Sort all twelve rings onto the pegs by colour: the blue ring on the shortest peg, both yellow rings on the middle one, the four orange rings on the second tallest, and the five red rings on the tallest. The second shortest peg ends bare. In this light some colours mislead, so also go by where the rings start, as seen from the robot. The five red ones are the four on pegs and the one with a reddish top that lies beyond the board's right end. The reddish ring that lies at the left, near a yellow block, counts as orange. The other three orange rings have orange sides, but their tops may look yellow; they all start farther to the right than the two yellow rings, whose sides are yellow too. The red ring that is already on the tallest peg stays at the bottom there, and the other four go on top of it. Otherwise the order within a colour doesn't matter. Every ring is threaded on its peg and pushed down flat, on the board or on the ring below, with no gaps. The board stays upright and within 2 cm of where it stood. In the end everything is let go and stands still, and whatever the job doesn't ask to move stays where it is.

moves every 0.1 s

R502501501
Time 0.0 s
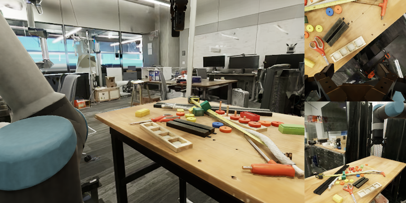C512 R514484362497600500496500400085

R508503503500503500500
R516505507500508500500
R525509512499512500500
R533513516499515500500
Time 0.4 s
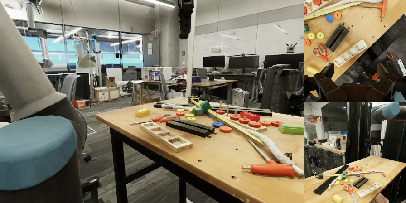C512 R520486365497600500486500401085

R540518520499518500500
R544522522500521500500
R547526526499523500500
R549531528499524500500
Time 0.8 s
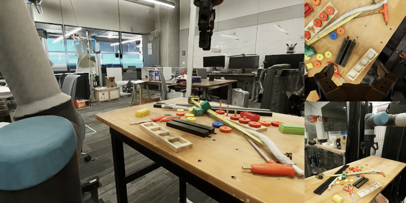C512 R537494373498600500460499408085

R550535531499525499500
R549540532500526499500
R547543534500527499500
R544546533500526500500
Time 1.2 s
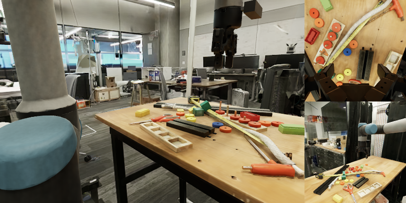C512 R554508385499600500432500426085

R540547533499525500500
R536547531499524500500
R531546530499523500500
R527544527500520500500
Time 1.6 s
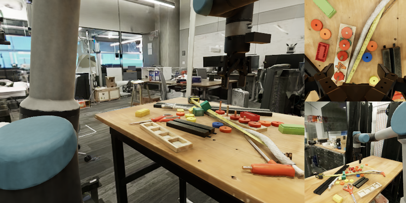C512 R568524396500600500413500450085

R522540523500517500500
R517533518500514500500
R511526514500511500500
R506517509500507500500
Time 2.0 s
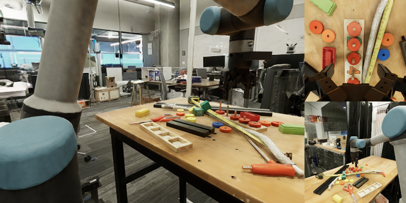C512 R574535403500600500406500465085

R502509504
R500504501
R499502500
R499502500
R499502500
R499502500
R499502500
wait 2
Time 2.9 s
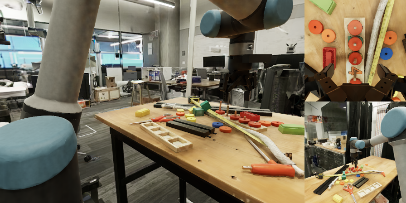C512 R574536403500600500406500467085

R500505502500499501466
R500509503500499500466
R501512503500500500468
R500512502500500500482
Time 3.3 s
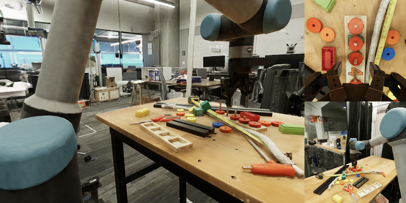C512 R574539404500600500406500467053

R500513501
R500513500
R500513500
R500513500
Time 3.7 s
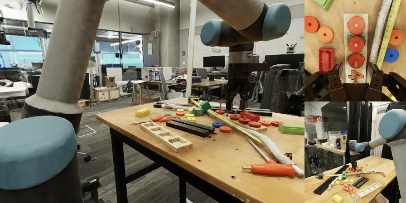C512 R574543404500600500406500466051

R499513500
R500513500
R500512500
R500511500
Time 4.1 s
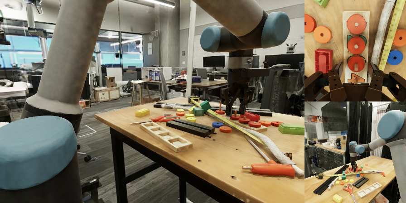C512 R574548404500600500406500466051

R499508499
R499506499
R500503500500500500490
R500502500500500500490
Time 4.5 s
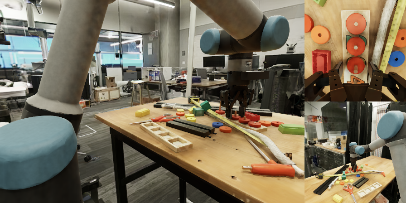C512 R574549404500600500406500466046

R500501500500500500492
hold
hold
hold
R500500500500500500460
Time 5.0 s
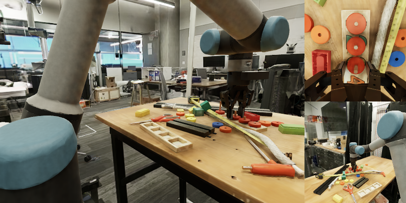C512 R574549404500600500406500466041

R500501500500500500460
R500500499500500500460
R500500499500500500467
R500500499500500500467
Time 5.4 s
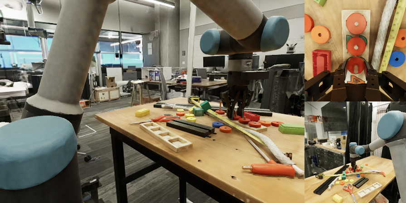C512 R574549404500600500406500466033

R499500499500500500467
R499482499
R500465499
R500466500
R500480501
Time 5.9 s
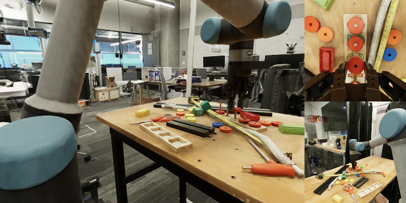C512 R574541404499600500406499466033

R497482509
R495473517
R496476514
R499487506
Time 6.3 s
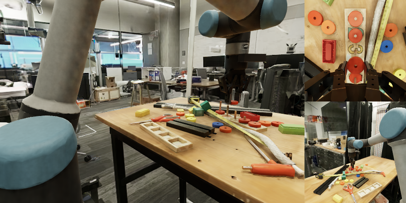C512 R573536408499600500406499466033

R500494500
R500495501
R500495501
R501496500
R501497500
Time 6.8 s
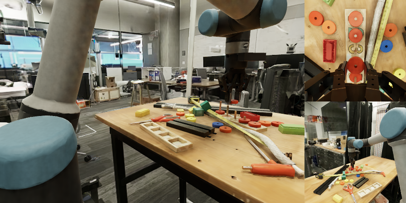C512 R573535408500600500406500466033

R500498500
hold
hold
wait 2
R495500516
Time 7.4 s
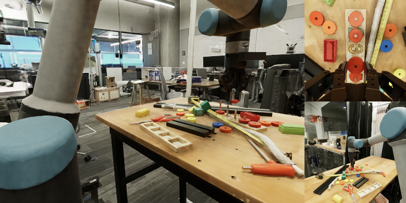C512 R573534409500600500406500466033

R485502544
R480504556
R486505537
R495504512
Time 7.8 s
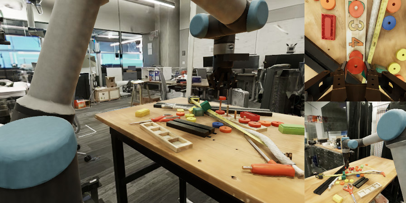C512 R567534423500600501406501466033

R500503500
R500503500
R500503500
R501502500
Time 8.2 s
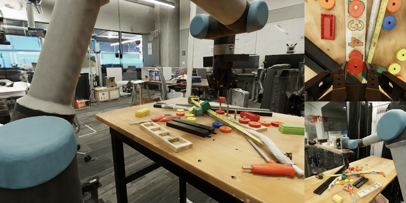C512 R567535423500600500406500466033

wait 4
R500501500
R499502500
R499503500
R499504500
R499503500
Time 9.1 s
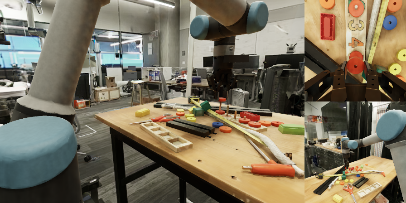C512 R567536423500600500406500466033

R499503500
R499502500
R499502500
R499502500
R499503500
R499503500
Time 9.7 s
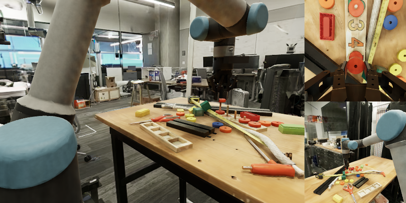C512 R567537423500600500406500466033

R500502500
R500502500
hold
R500502500
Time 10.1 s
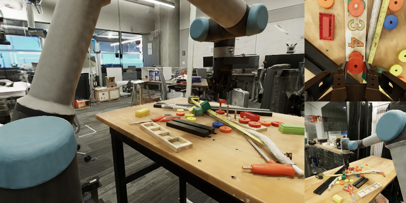C512 R567537423500600500406500466033

R500503500
R500503500
hold
hold
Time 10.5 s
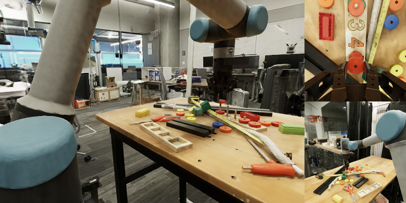C512 R567538423500600500406500466033

hold
R499502500
R499504500
R500507500
R500508500
R500509500
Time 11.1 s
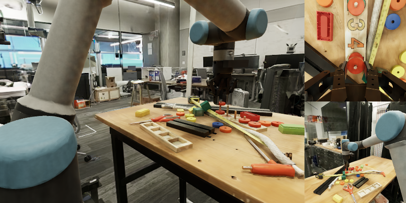C512 R567540423500600500406500466033

R500509500
R500510500
R500509500
R500509500
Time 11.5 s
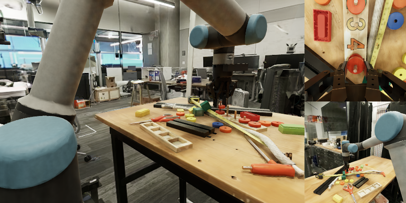C512 R567544423500600500406500466033

R500509500
R500508500
R500507500
R500504500
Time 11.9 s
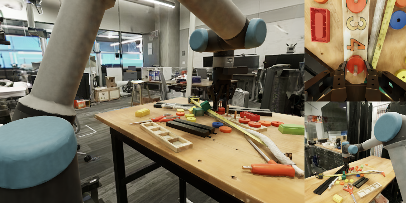C512 R567546423500600500406500466033

R500503500
R500501500500500500514
R500501500500500500510
R499501500500500500510
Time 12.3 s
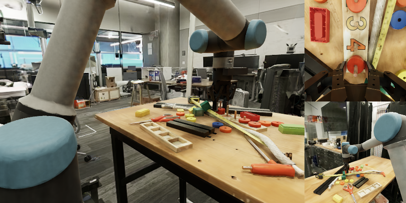C512 R567547423500600500406500466040

R499500500500500500505
R500480500
R500459500
R501459498500500500508
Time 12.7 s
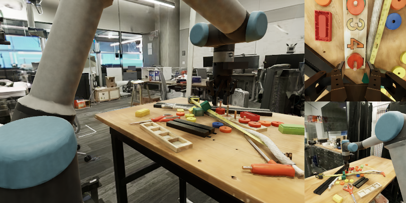C512 R567542423499600500406499466042

R502473495500500499508
R503489496500500499508
R502491498
R501494500
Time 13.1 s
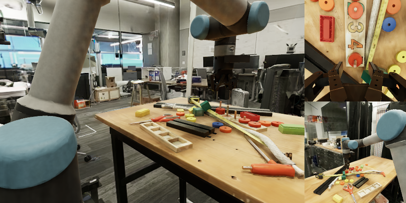C512 R568536422500600500406499466051

R501495500
R501496500
R501496500
R501497500
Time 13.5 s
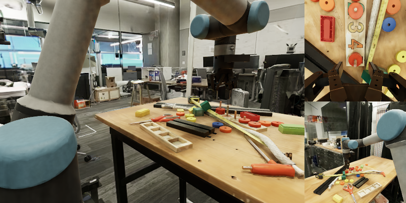C512 R568535422500600500406500466051

R500497500
R500498500
hold
hold
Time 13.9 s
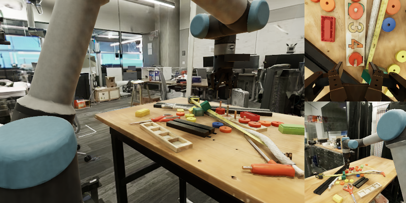C512 R568535422500600500406500466051

hold
R514508471
R533524418
R537531396
R521520432
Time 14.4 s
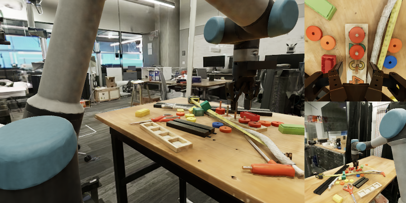C512 R577542397500600500406500466051

R505506479
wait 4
R500505501
R500509500
R500513500
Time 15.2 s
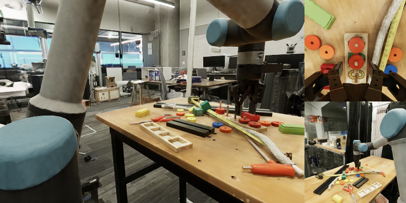C512 R578544395501600500406501466051

R499514500
R499514500
R499513500
R500511500
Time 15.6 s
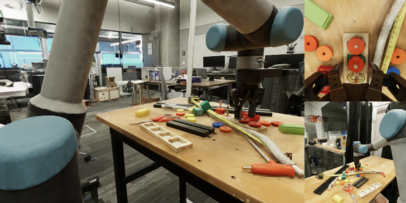C512 R578547394501600500406501466051

R500509500
R500507500500500501490
R499505500500500501490
R499505500500500501491
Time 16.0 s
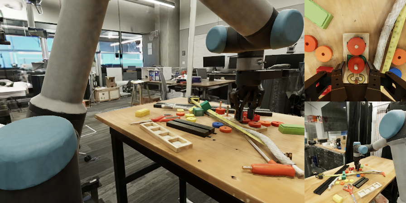C512 R578548395501600500406501466041

R499505500
R500504500
R500502500
R500501500500500500460
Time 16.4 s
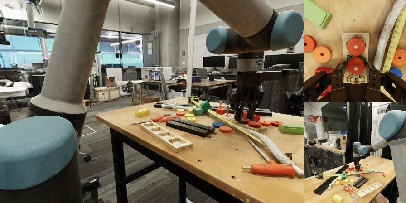C512 R578549395500600500406500466040

R500501500500500500460
R500501500500500500460
R500500500500500501467
R500501500500500501467
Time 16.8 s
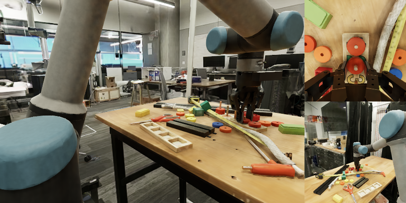C512 R578549395500600500406500466033

R500501500500500500467
R500488500
R500475499
R499470502
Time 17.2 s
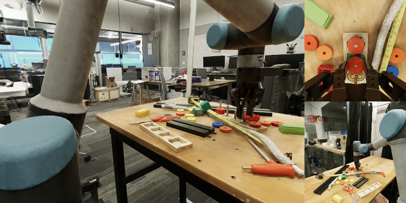C512 R578545395500600500406500466033

R498474505
R496474514
R494470520
R495477516
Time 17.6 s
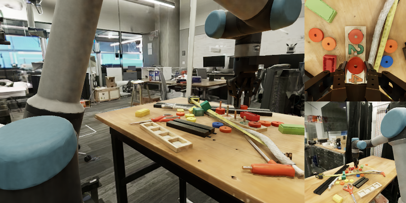C512 R576537399499600500406499466033

R498487507
R500494501
R500494500
R500495500
R500495500
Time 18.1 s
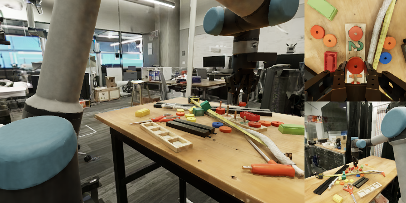C512 R576535400500600500406500466033

R500497500
R500498500
hold
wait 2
R493500524
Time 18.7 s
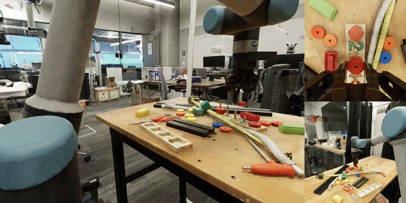C512 R576535401500600500406500466033

R477501569
R468503588
R477504558
R492504518
